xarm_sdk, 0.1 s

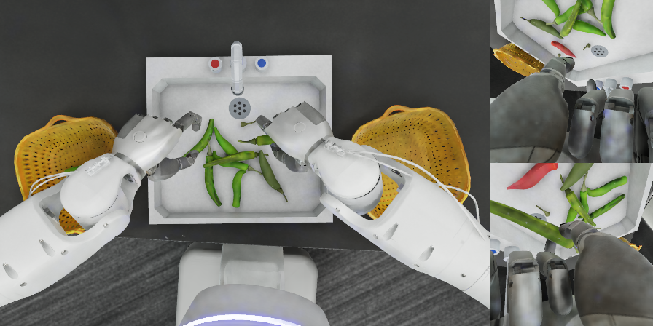R 469 -46 128, -2 19 -98, -93 -35 -5, 14, tips -43 -83 193, -42 -103 192, -24 -75 101, -4 -76 95, 16 -83 86. L 463 102 147, 5 -39 -92, 100 -5 7, 36, tips -47 71 200, -45 114 199, -21 73 101, -1 75 98, 17 80 87. Camera 435 -1 856, -2 1 -100, 1 -100 -1
right.set_servo_cartesian([468.6, -46.4, 128.0, -176.8, 10.7, -68.9])
right.set_gripper_position(128)
right.move_thumb(-43.2, -82.7, 193.1)
right.move_index(-41.8, -103.4, 192.1)
right.move_middle(-23.8, -74.8, 101.1)
right.move_ring(-3.8, -76.4, 95.0)
right.move_little(16.4, -83.2, 85.9)
left.set_servo_cartesian([462.5, 101.7, 147.3, 175.4, 23.0, 85.6])
left.set_gripper_position(315)
left.move_thumb(-46.7, 70.8, 199.8)
left.move_index(-45.1, 114.4, 198.8)
left.move_middle(-21.0, 73.3, 101.3)
left.move_ring(-0.6, 75.3, 97.6)
left.move_little(16.9, 79.7, 86.7)

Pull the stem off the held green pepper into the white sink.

right.set_servo_cartesian([468.7, -46.4, 128.0, -176.8, 10.7, -68.9])
right.set_gripper_position(122)
left.set_servo_cartesian([465.1, 15.4, 138.1, 175.6, 28.2, 88.3])
left.set_gripper_position(335)
left.move_thumb(-46.4, 71.5, 199.6)
left.move_index(-44.8, 113.5, 198.5)
